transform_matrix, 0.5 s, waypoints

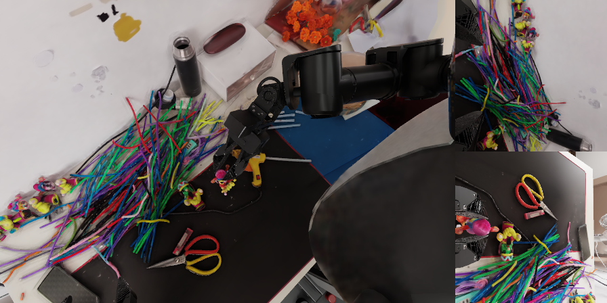R 281 109 113, -4 71 -71, 100 4 -2, 24. L 264 446 223, 73 -31 -61, -39 -92 -1, 92. Camera 159 195 754, 23 -21 -95, -68 -73 0
right matrix: -0.011 0.999 -0.041 0.281 0.705 0.037 0.708 0.109 0.709 -0.021 -0.705 0.113; gripper: 0.024
left matrix: 0.554 -0.392 0.734 0.264 -0.244 -0.920 -0.307 0.446 0.796 -0.009 -0.605 0.223; gripper: 0.092

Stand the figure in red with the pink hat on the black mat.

right matrix: -0.011 0.999 -0.041 0.281 0.705 0.037 0.708 0.109 0.709 -0.021 -0.705 0.110; gripper: 0.017
